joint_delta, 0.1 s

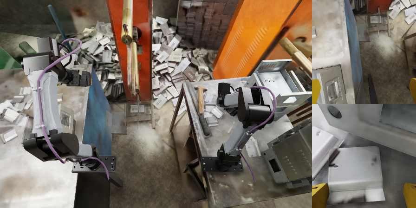R joints -5 104 42 2 39 46, 343 -440 17, 34 -65 -68, -88 -47 2, 78. L joints 13 77 97 -83 6 12, 273 358 309, 45 0 -89, 0 -100 -1, 93. Camera -199 22 899, 52 -1 -85, 0 -100 1

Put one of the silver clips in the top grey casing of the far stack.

R498512497531471475499
